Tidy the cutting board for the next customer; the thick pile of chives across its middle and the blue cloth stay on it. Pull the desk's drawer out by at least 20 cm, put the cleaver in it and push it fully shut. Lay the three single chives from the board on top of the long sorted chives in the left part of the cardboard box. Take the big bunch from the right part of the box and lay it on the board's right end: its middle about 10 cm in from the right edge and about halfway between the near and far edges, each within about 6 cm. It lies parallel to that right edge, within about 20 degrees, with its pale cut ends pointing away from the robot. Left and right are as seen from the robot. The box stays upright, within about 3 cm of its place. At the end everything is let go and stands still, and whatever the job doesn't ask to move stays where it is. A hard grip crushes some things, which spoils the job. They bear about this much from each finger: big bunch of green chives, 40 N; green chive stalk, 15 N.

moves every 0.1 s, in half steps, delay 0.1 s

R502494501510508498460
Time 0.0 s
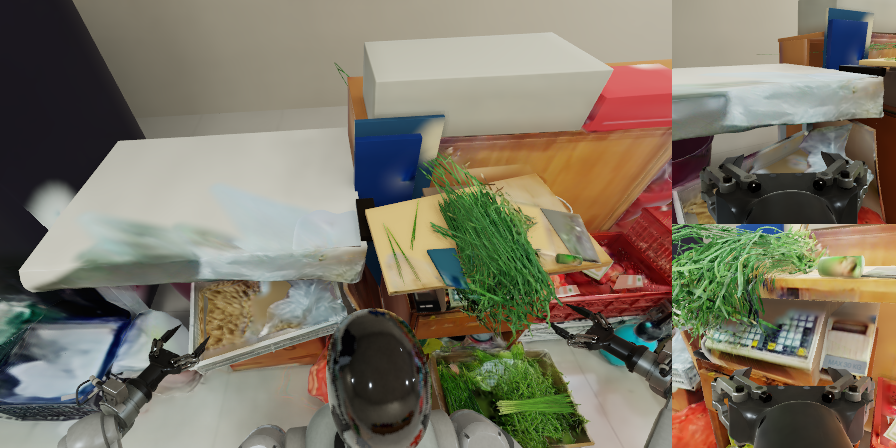C546 R648714365446528579583503556097e636726239 L397710349533526591594499466097e411726208

R503490503519514493460
R503468505534514488460e465530467
R507444513545514483460e466534477
R509426520550508476469
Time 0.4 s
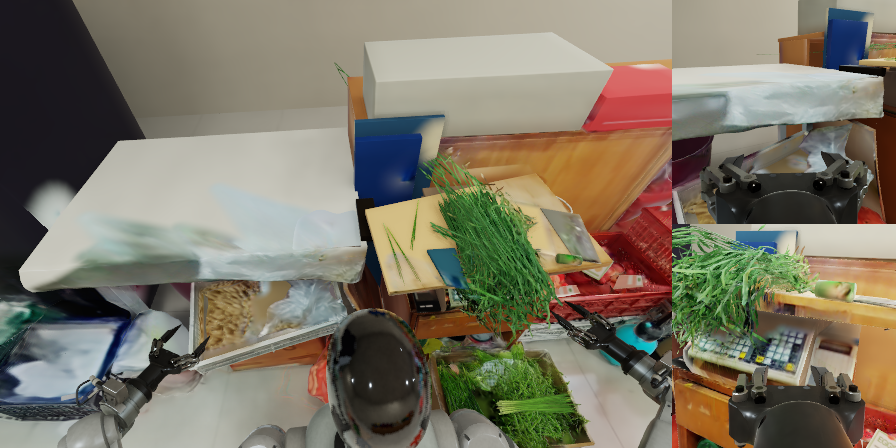C546 R650708367455515588587486547048e632731237 L397710349533526591594499466097e411726208

R507408529553502473483
R502394543552494469495
R497388550549490464500
R488388560542488461500
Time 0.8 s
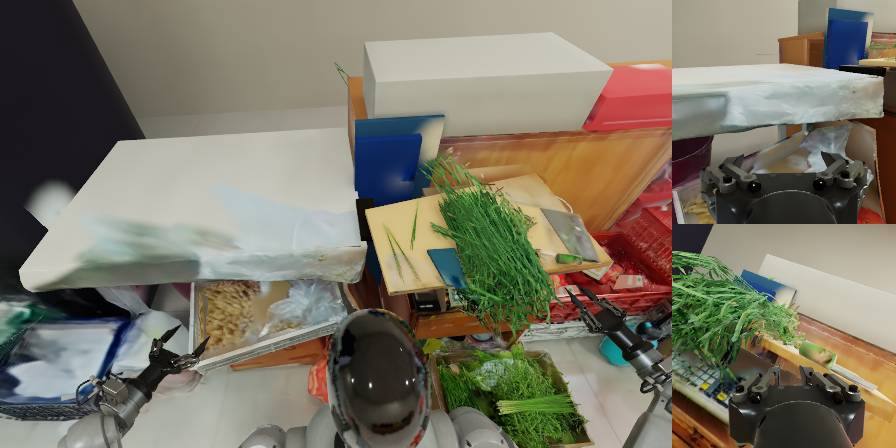C546 R652688373456490589580452534025e634737245 L397710349533526591594499466097e411726208

R479390567537486458500
R466394574530484454500
R457400578525484451500
R444408583520484446500
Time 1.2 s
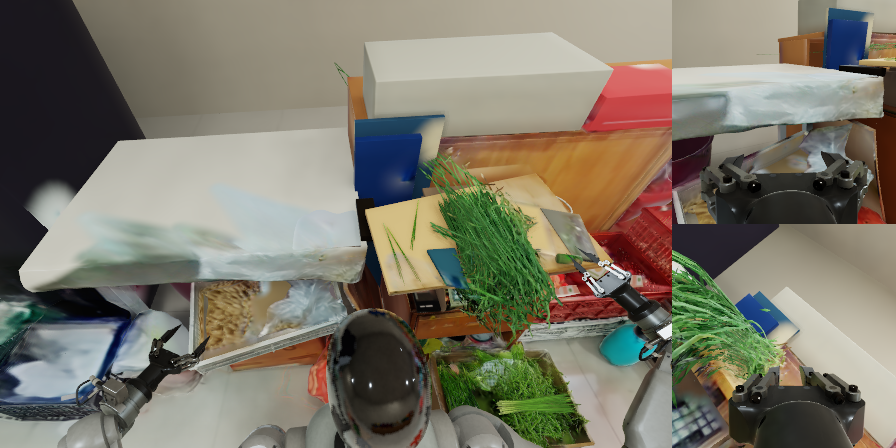C546 R647666386443484580557421524025e645727263 L397710349533526591594499466097e411726208

R434418586513486443500
R419430585508488438500
R411440583506490437500
R399452577502492438500
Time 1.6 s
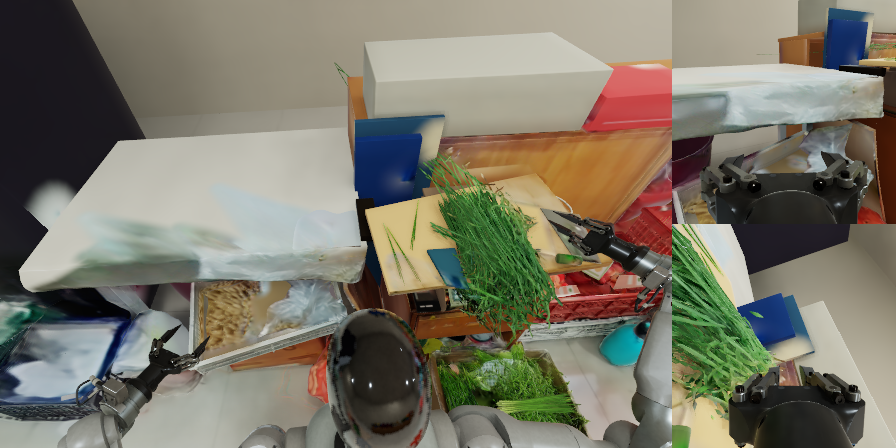C546 R633652403433504574516404520025e653706283 L397710349533526591594499466097e411726208

R394464574497496437500
R386478566497496437500
R380488559497496437500
R377506552497498435500
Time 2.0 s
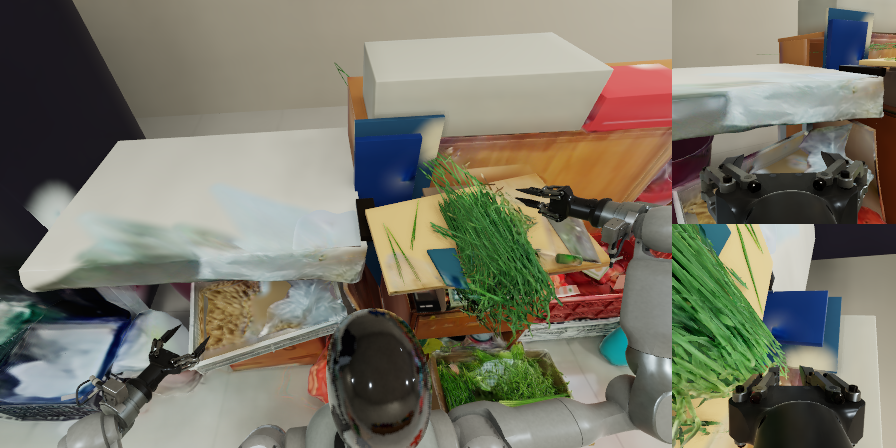C546 R614648419441535573472407523025e650685299 L397710349533526591594499466097e411726208

R371516547497500435500
R369530537497500435500
R369538529499498434500
R371550518501496434500
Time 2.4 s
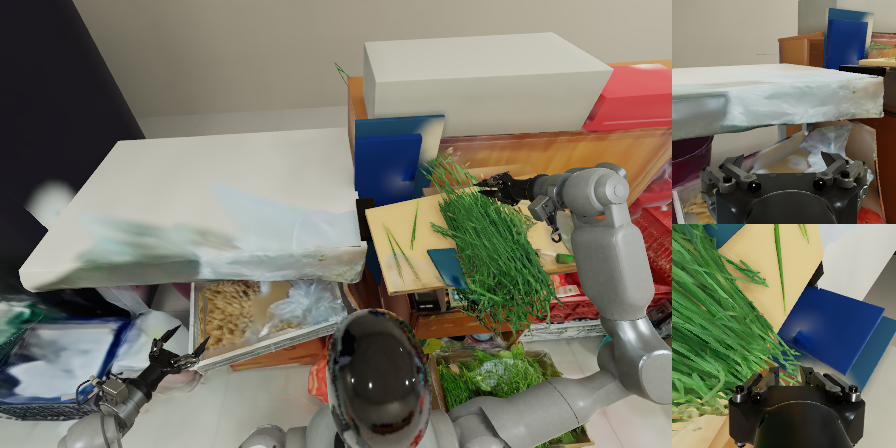C546 R591652428465559573434429526025e643669311 L397710349533526591594499466097e411726208

R371558510501496434500
R376570497501492434500e439416527
R382578487501490436500e432412518
R415578479498494441500
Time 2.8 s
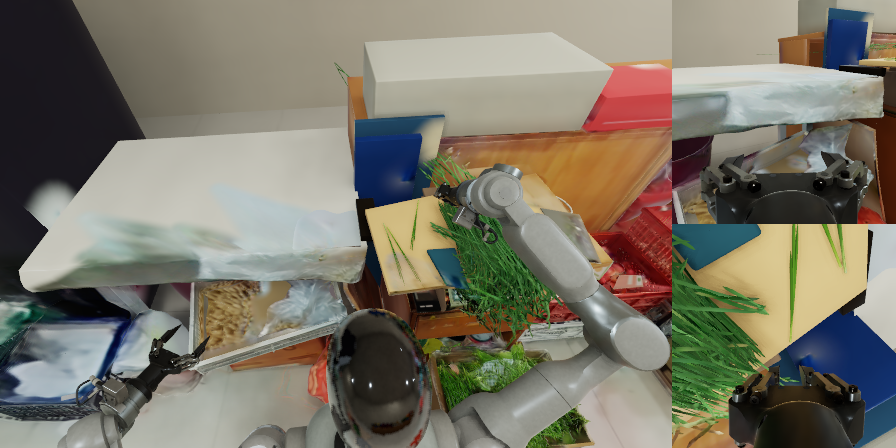C546 R567664430493567574409466523025e632654319 L397710349533526591594499466097e411726208

R432576473491496445500
R459548481491500463500e430432506
R477530491491504478500e437436492
R502510500495506489500
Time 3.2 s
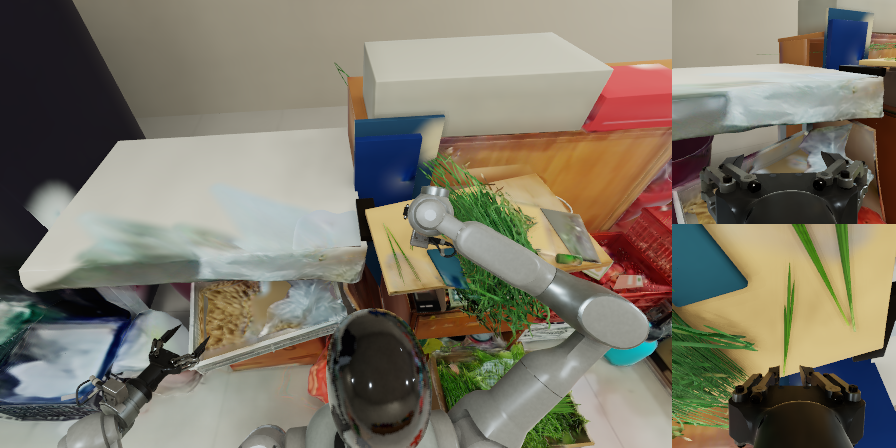C546 R555676426513570570403497522025e619641322 L397710349533526591594499466097e411726208

R500504502
hold
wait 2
R503512512
R508526525
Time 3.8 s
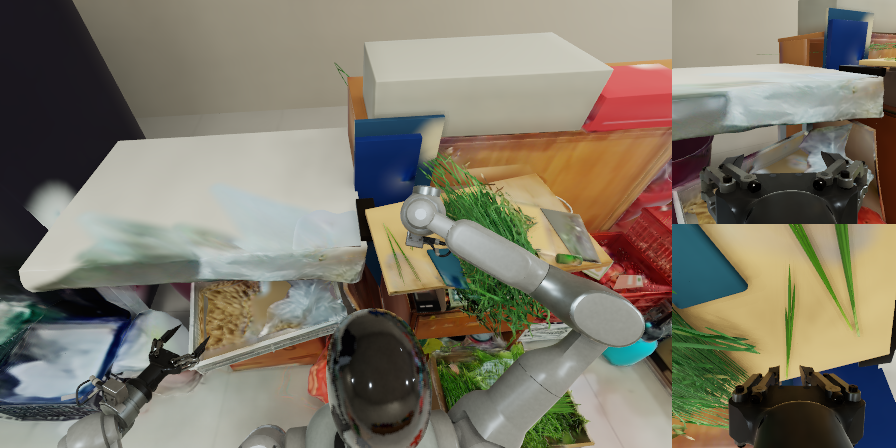C546 R555677426517570569403500524025e615637322 L397710349533526591594499466097e411726208

R510542533e487490499
R512544534e485486495
R513532522
R509522510
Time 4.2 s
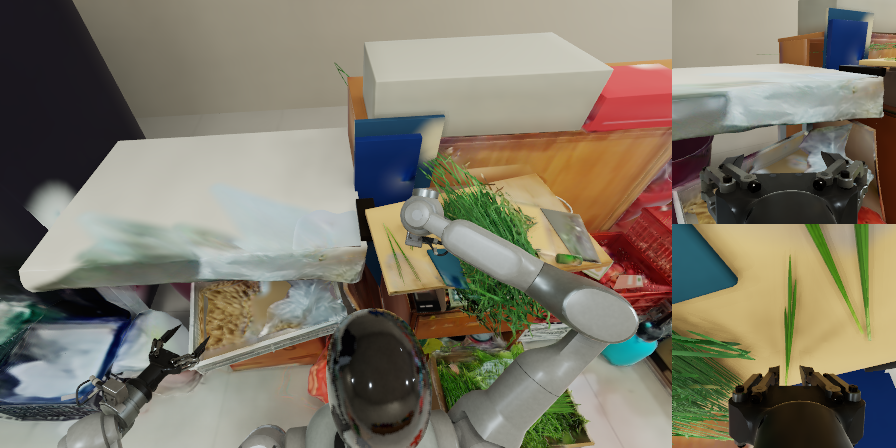C546 R557684432517570569403500524025e614636322 L397710349533526591594499466097e411726208

R501516504
R500516500e489484488
R500512500e489482486
R502504500
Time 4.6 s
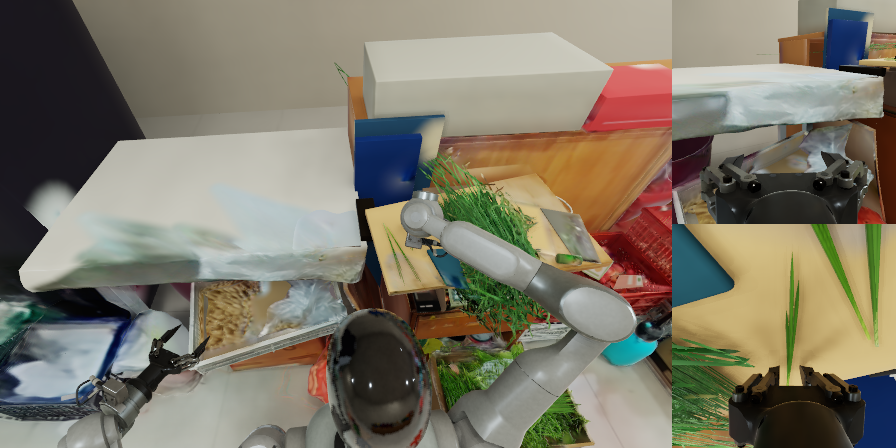C546 R557687433517571569403499524025e613635321 L397710349533526591594499466097e411726208

R500504498
hold
hold
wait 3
R500502500498498499482
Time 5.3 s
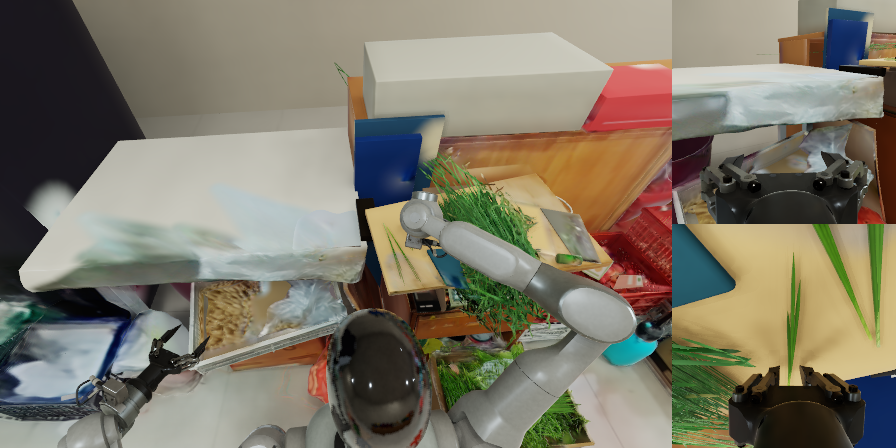C546 R557687433517570569403500524025e612634321 L397710349533526591594499466097e411726208

R500500500498498499482
R500500500500500500489
R500500502e491488490
R500488502e487482487
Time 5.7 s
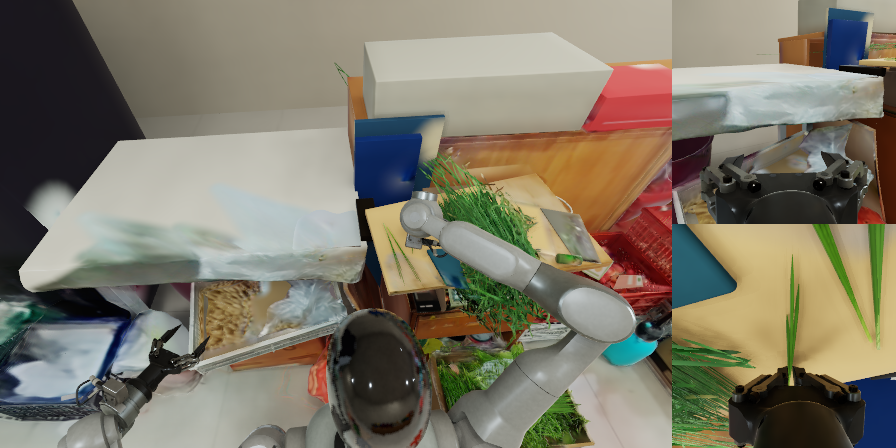C546 R557687433517571568403500524006e612634320 L397710349533526591594499466097e411726208

R502478501
R500462502
R500454502
R499466504
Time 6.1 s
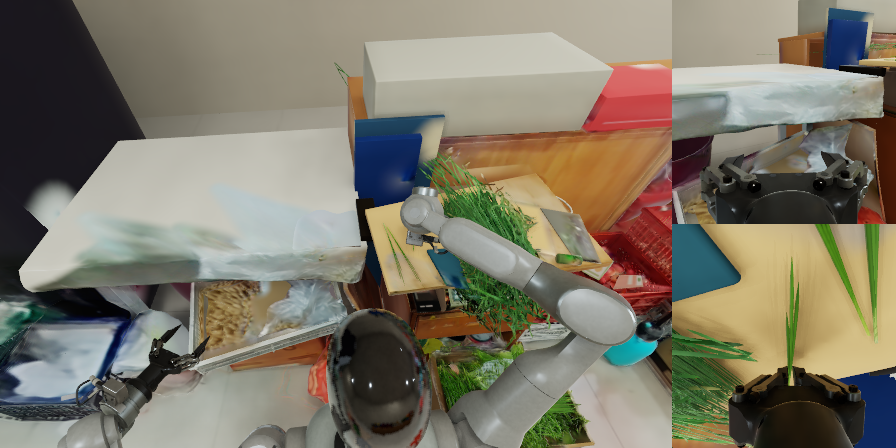C546 R557684433517571568403501524006e610631319 L397710349533526591594499466097e411726208

R499484504e491490490
R500492502e494492491
R502492501
R500494502
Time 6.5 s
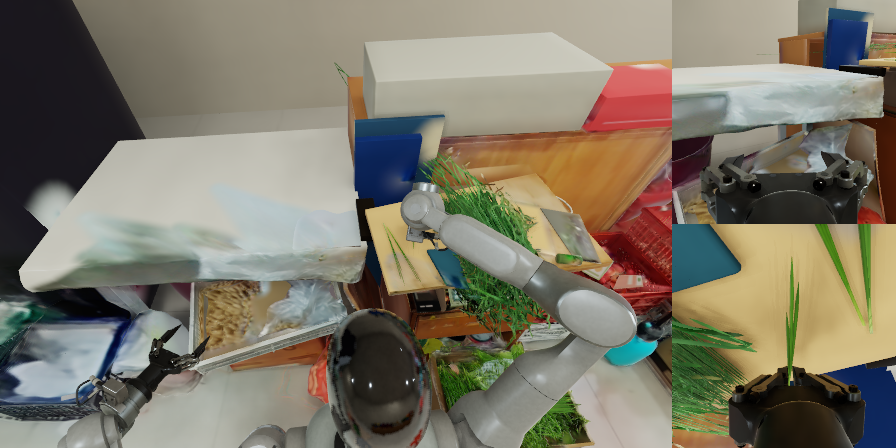C546 R557682433517571568403501523006e609630318 L397710349533526591594499466097e411726208

R500494502
R500494502
R500496502
hold
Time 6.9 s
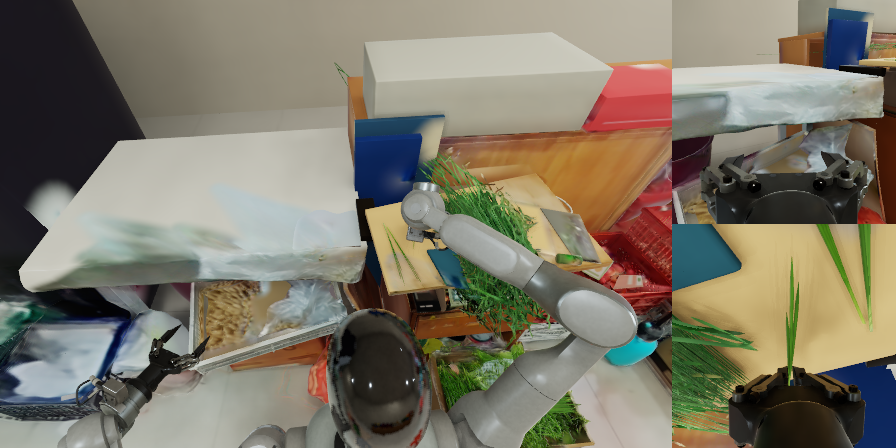C546 R557681433517571568403501524006e609630317 L397710349533526591594499466097e411726208

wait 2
R500490498502494489500
R499480496505488478500
R491474490510478465500
R486472485512470456500
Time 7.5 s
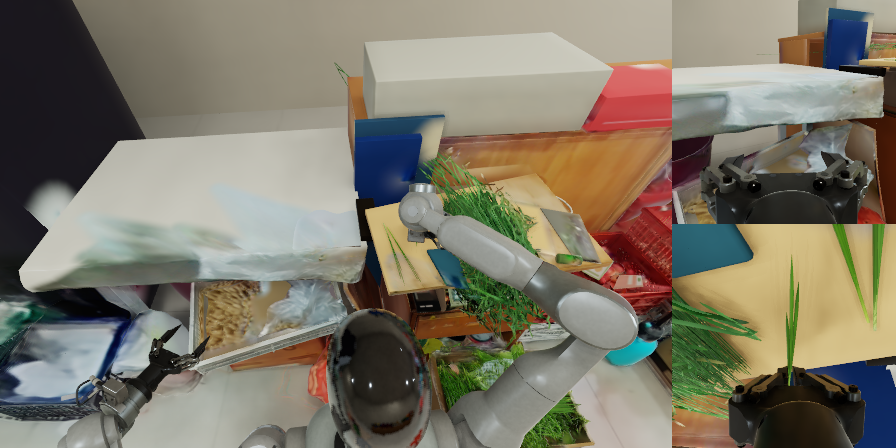C546 R558677433521566572402511518006e609629316 L397710349533526591594499466097e411726208

R479478474516462455500
R476482467521458458500
R475492455520456462500e553516448
R471494449520454462500e561524444
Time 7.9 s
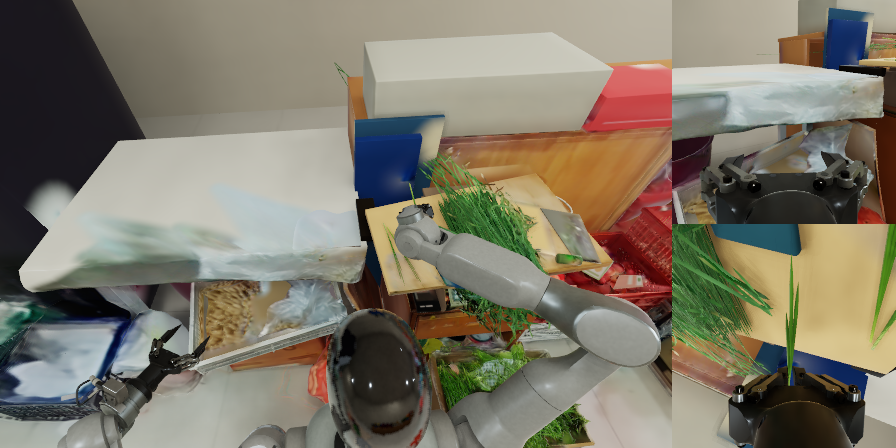C546 R553670429517547586409542495006e614630309 L397710349533526591594499466097e411726208

R473498437518452465500
R470506425516450472500
R465508404513446478500
R461512388506444484500e600608421
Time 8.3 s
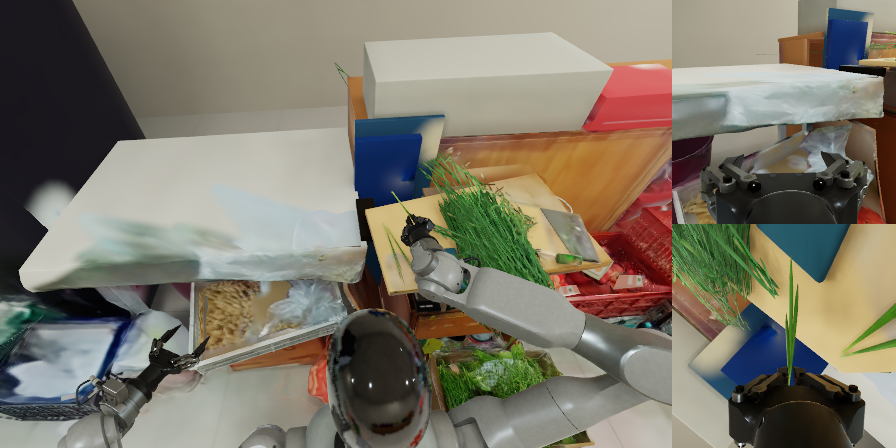C546 R546668416494532594430566473006e629640298 L397710349533526591594499466097e411726208

R469512378497450497500e581602407
R481520377490460500500
R489524377481466507500
R494528378474472512500
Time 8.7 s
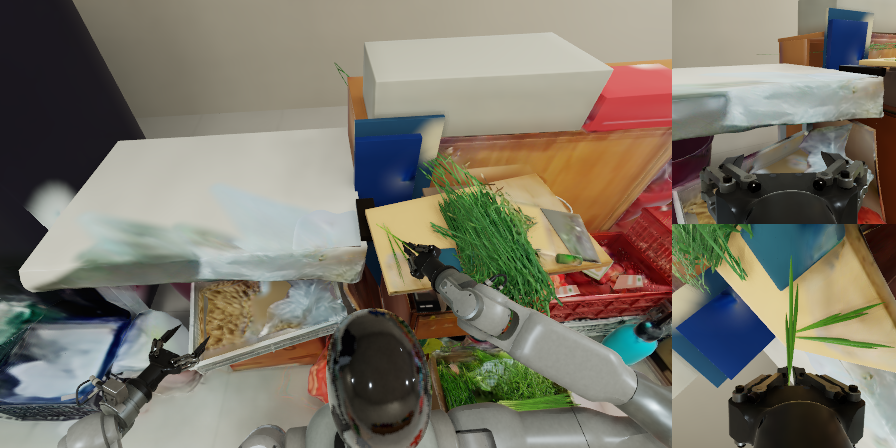C546 R539671390463536585448568448006e644659280 L397710349533526591594499466097e411726208

R507532383467480516500
R513542382459482516500e487540378
R529546388457488516500e471530369
R538550392455494517500
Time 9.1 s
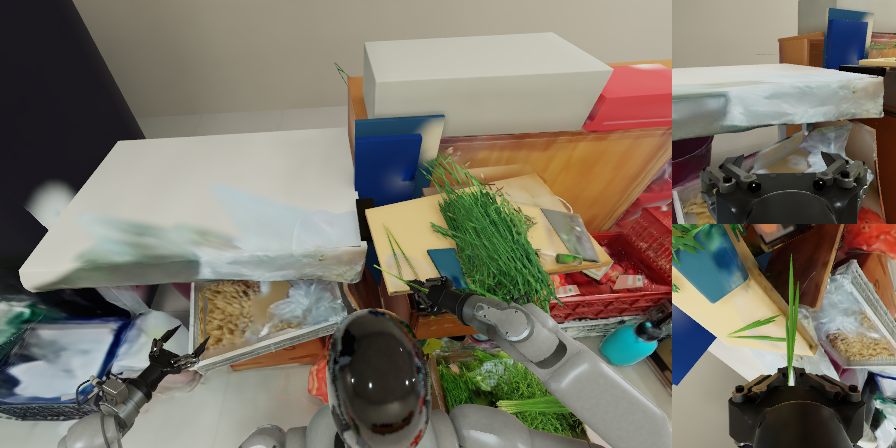C546 R539678362444551565453546424006e644670257 L397710349533526591594499466097e411726208

R546560399451500518500
R551566402449502518500e429512375
R562574413451508518500e420506381
R565580421452510515500
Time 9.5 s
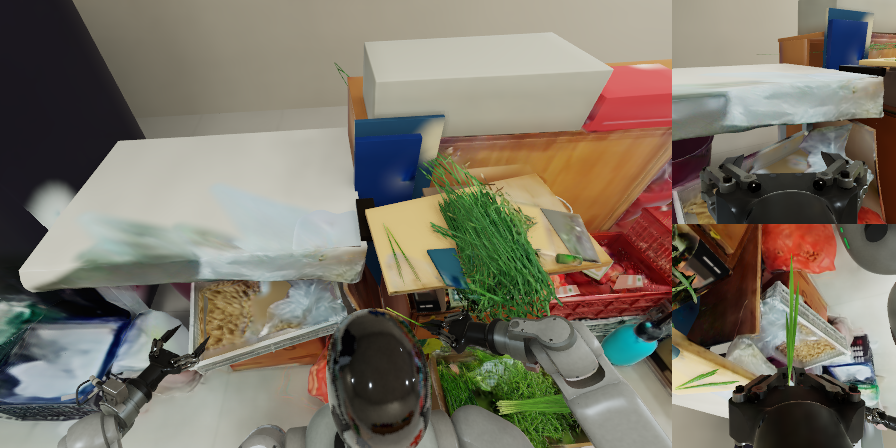C546 R548691340435563543452510413006e634675233 L397710349533526591594499466097e411726208

R565590429454512515500
R566594439458516514500e406468426
R566600449462520511500e395434437
R572608456463524507500
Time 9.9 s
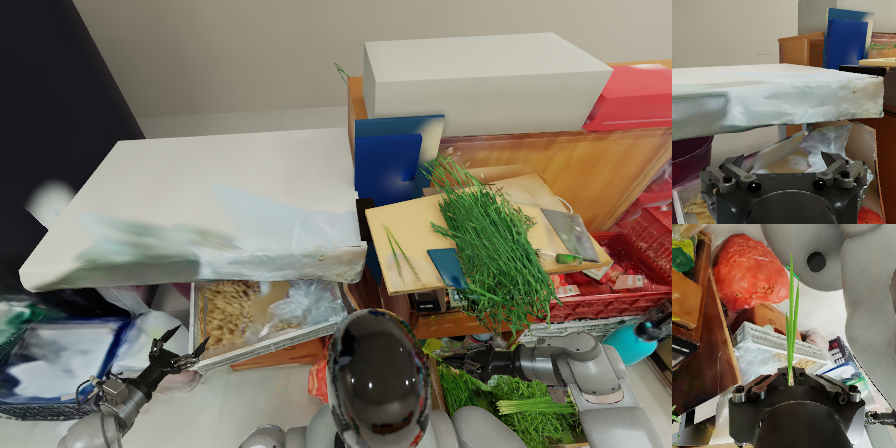C546 R562709326432568528446480418006e619674218 L397710349533526591594499466097e411726208

R566610468469524507500
R562610477475526506500e451416510
R559614488478528503500e463402525
R564618491480530501500
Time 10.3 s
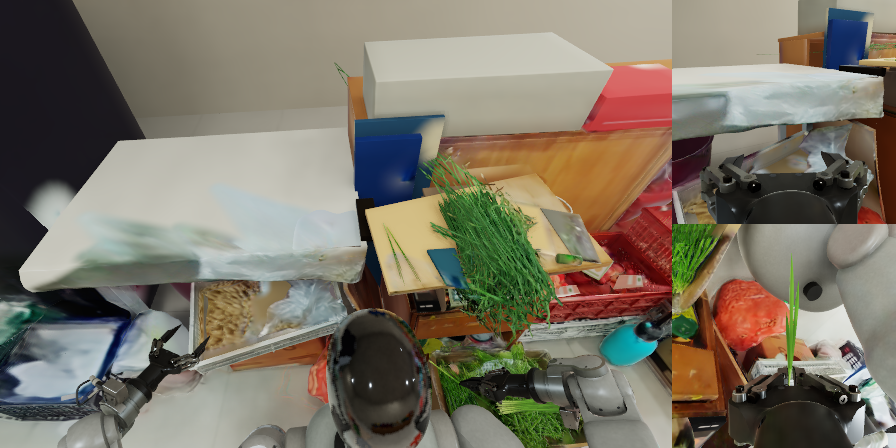C546 R576732321435572526434464434006e608663215 L397710349533526591594499466097e411726208

R558616503485530499500
R554616512489530496500e533480535
R547618516494530493500e538480540
R545620518496530493500
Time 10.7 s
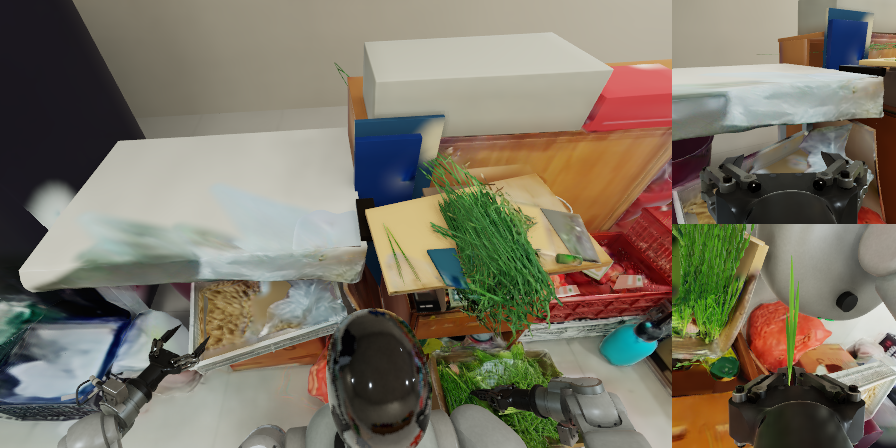C546 R590757323446577534419463455006e611657220 L397710349533526591594499466097e411726208

R539618524498528492500
R536618531502528489500e566524544
R531618534505526486500e573526555
R528624530505524485500
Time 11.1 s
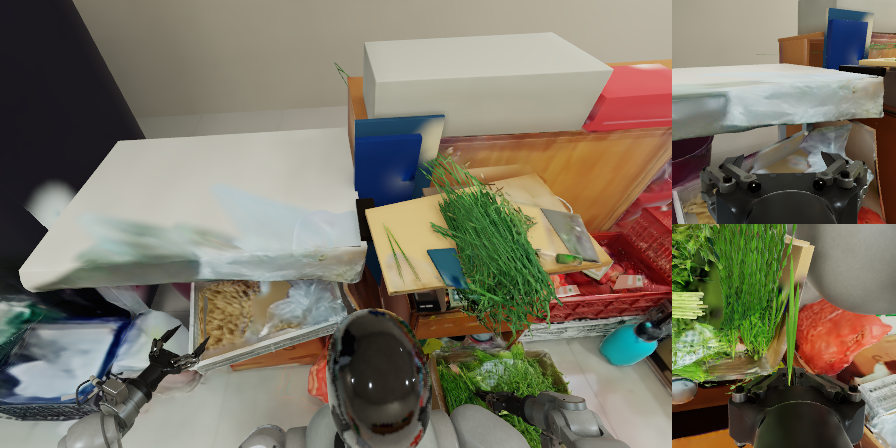C546 R602781330464581546407473474006e623661228 L397710349533526591594499466097e411726208

R521624536508520482500
R515624538509516479500e595568599
R503612530508504480500e590560618
R494604518503492479500
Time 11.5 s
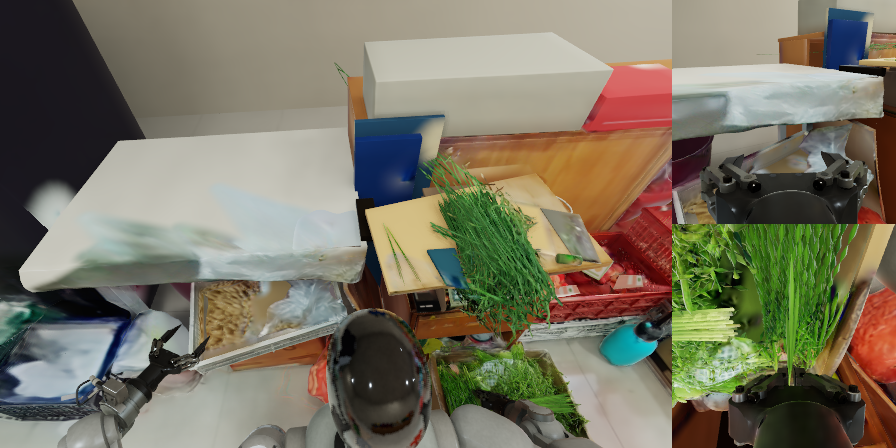C546 R610805339486581557401492487006e638672242 L397710349533526591594499466097e411726208

R492580510503492487500
R488564501501494496500
R495552497e524526568
R493544497e519522563
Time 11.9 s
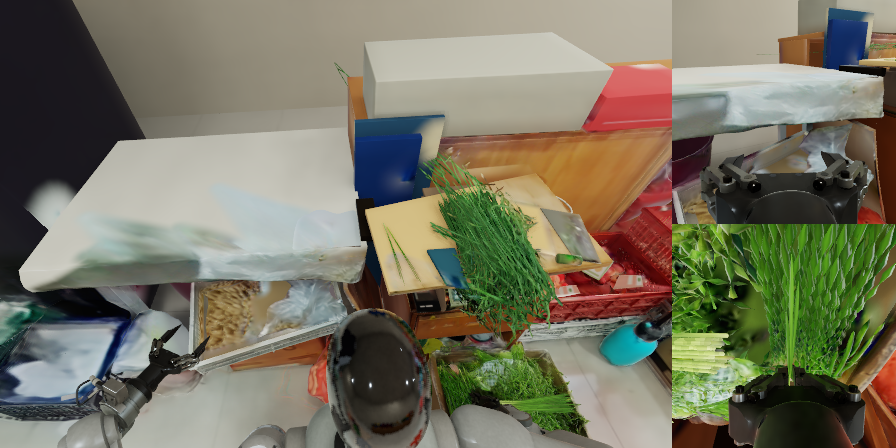C546 R610820341491580559401501484006e648682258 L397710349533526591594499466097e411726208

R493526497
R495510497
hold
hold
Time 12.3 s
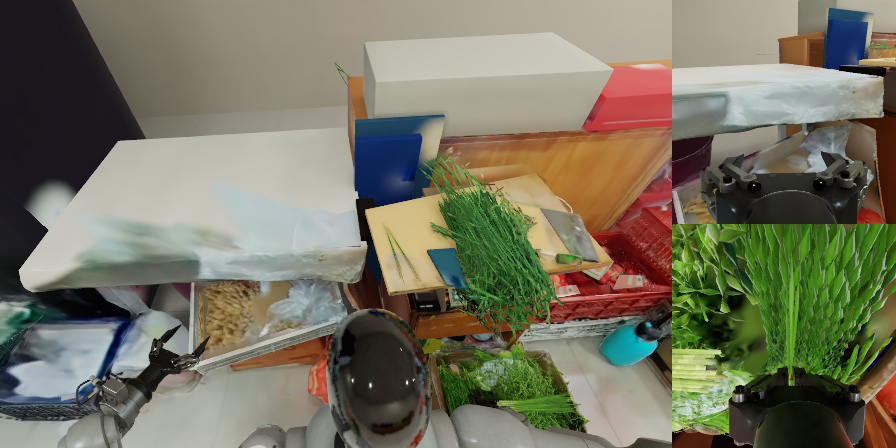C546 R610824341491581558401501483006e651685265 L397710349533526591594499466097e411726208

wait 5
R500494500500500500519
R500486500500500500519
R498480500500500502513
R499478502
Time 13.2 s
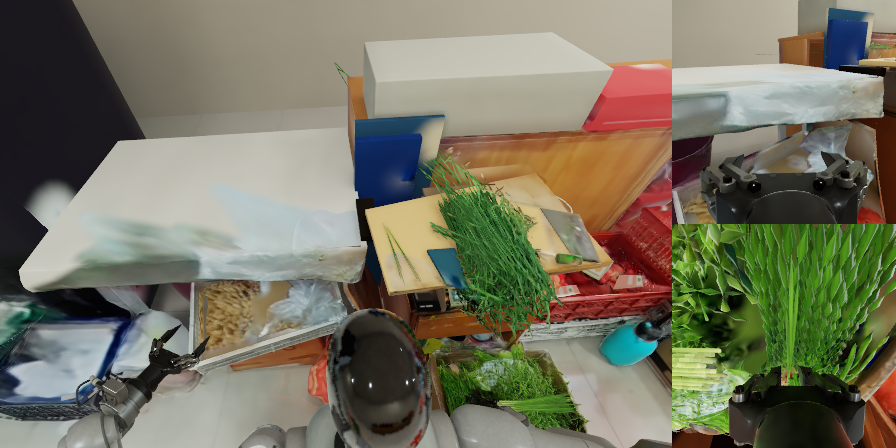C546 R609823341490581558401500483022e650683263 L397710349533526591594499466097e411726208

R498462500499500504500
R494444499496498509500
R487412497491494514500
R478390495486492518500e448412436
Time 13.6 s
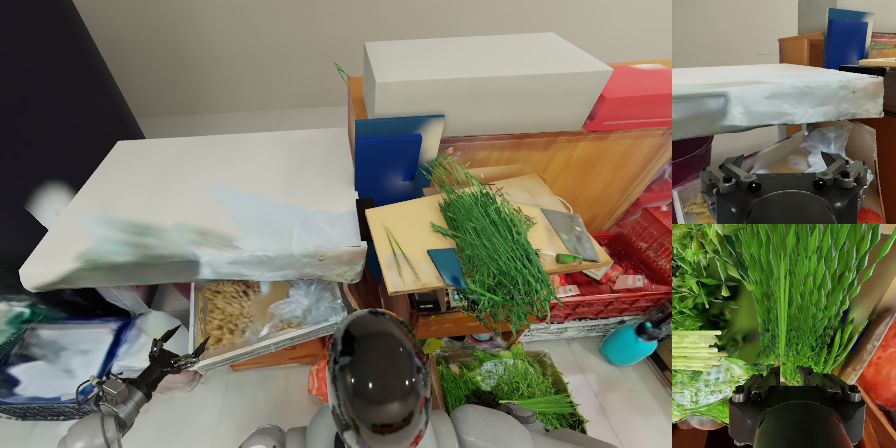C546 R607815339483583554402493481023e646677255 L397710349533526591594499466097e411726208

R474374496484492520500e443404452
R466370494484486520500
R465370492486486520500
R462374488486488520500e441426475
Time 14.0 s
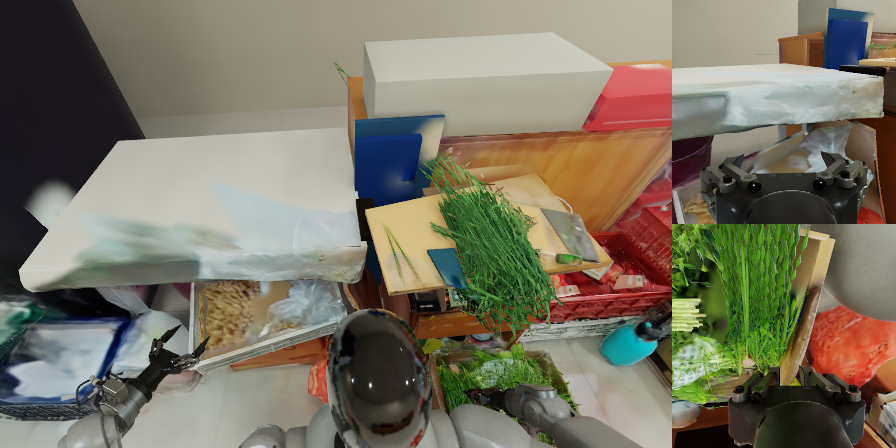C546 R598791335464585539407472476023e635661244 L397710349533526591594499466097e411726208

R461378485488488519500e441424487
R460380481492486516500
R458382479494486516500
R456384480496486517500e433434493
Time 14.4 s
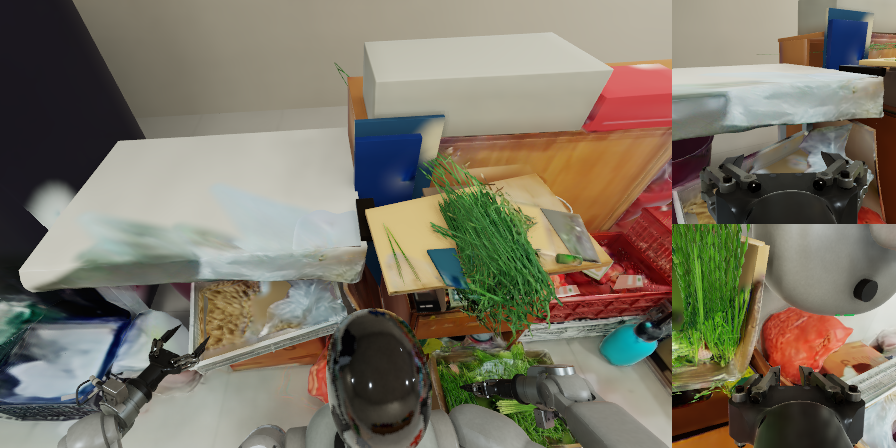C546 R588766330447580527416454471023e623648240 L397710349533526591594499466097e411726208

R454384480500486516500e421428498
R458388479501488512500
R455386484506490509500
R451386485510488508500e407462471
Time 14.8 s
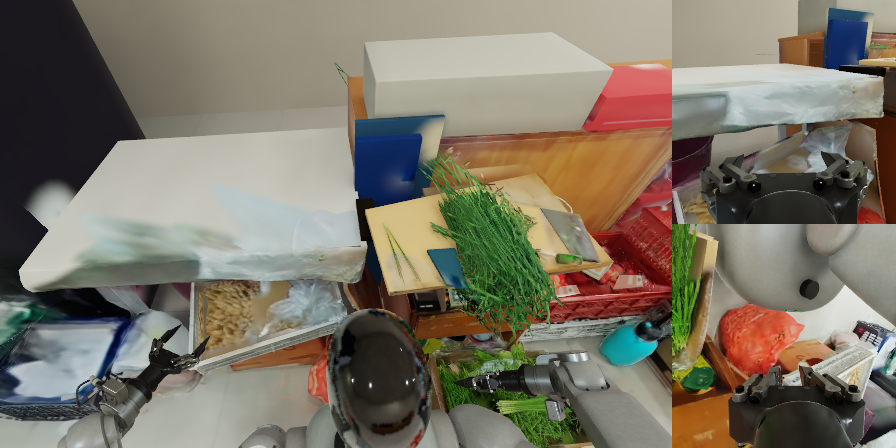C546 R576741326434572521427443463023e609638237 L397710349533526591594499466097e411726208

R448388490516488506500e402468468
R452392495519490504500
R448390508527492500500
R449390520532494495500
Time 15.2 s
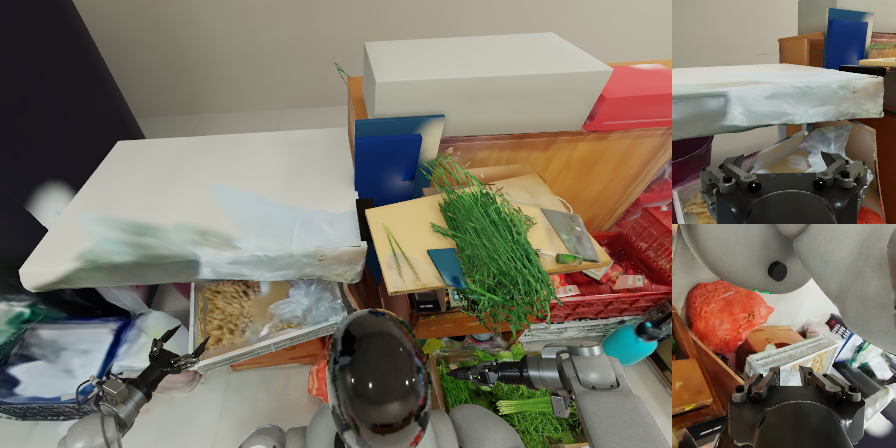C546 R565717325427564524434444450023e593635228 L397710349533526591594499466097e411726208

R452398542536496487500
R455406560539500483500e491546453
R462420581538504477500e510534473
R463428593535506475500
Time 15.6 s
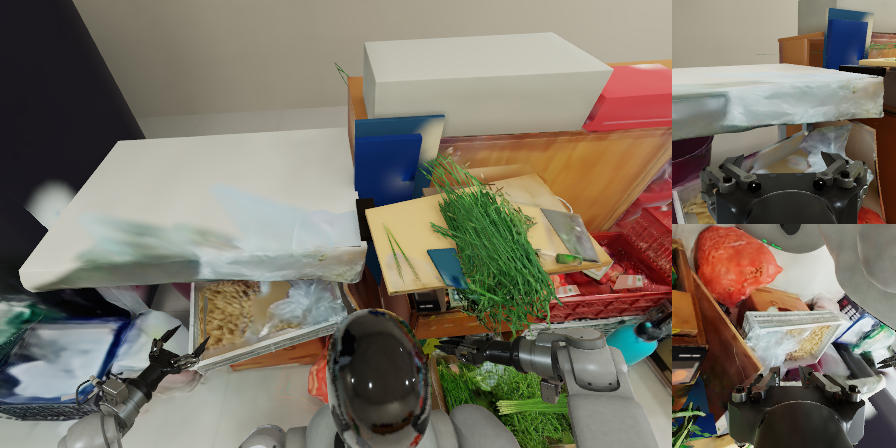C546 R556696336432561541430464439023e584640219 L397710349533526591594499466097e411726208

R467444602529510475500
R473456609523514474500e504464536
R475464613517518477500e518458551
R467464613514516482500
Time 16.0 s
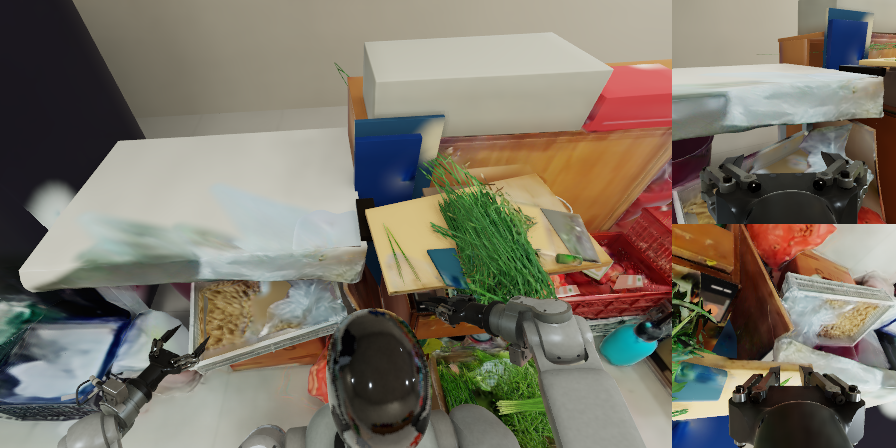C546 R550684360448561560419488442023e583635225 L397710349533526591594499466097e411726208

R472472616508520482500
R477476619504524481500e479434591
R479482610498524484500e500446597
R465482595492518492500
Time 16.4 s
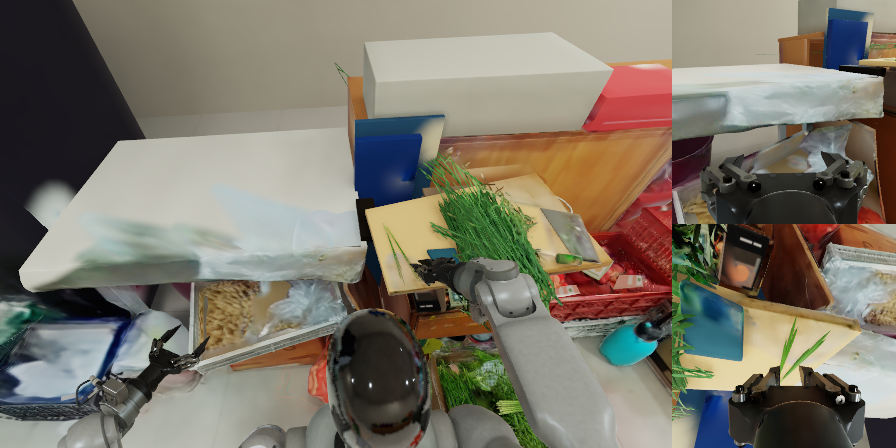C546 R546678385467563570410500457023e578622241 L397710349533526591594499466097e411726208

R478492565488514495500
R489498540488510495500e512480561
R496500519493504497500e535492533
R486496503
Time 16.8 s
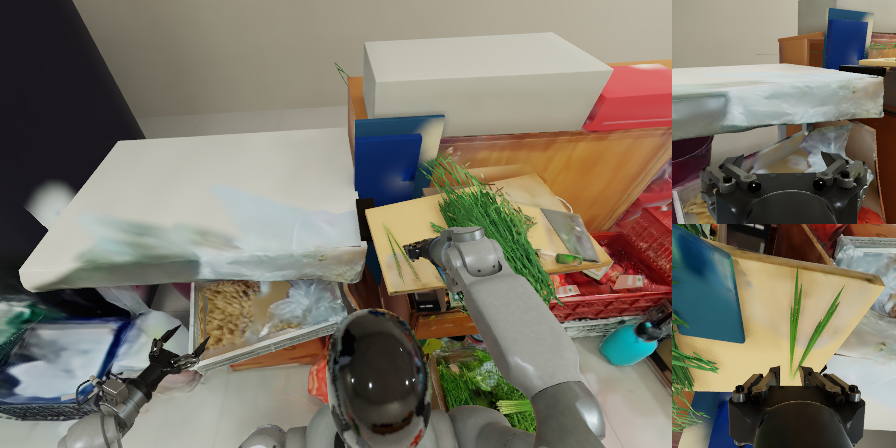C546 R543678397476569568406501467023e575615255 L397710349533526591594499466097e411726208

R496498499
hold
hold
R496522507500500498500
R494546516500502498500
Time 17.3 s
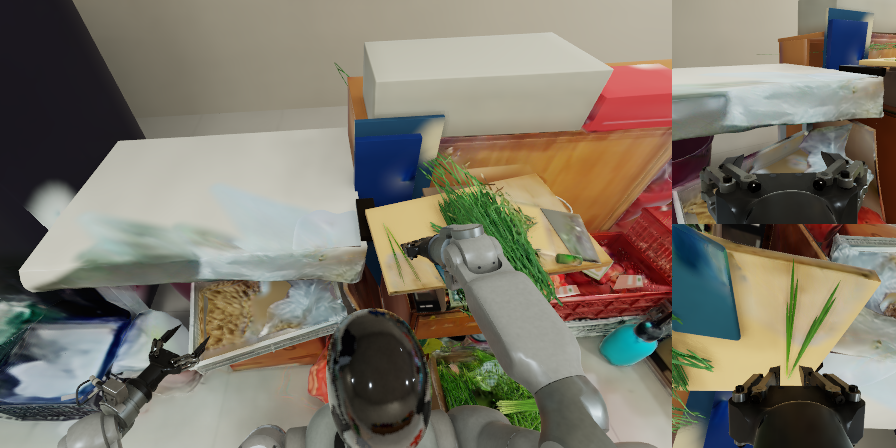C546 R542677397475569568406500466023e578615258 L397710349533526591594499466097e411726208

R494556516e546498538
R493548514e568502543
R485524506
R492510500
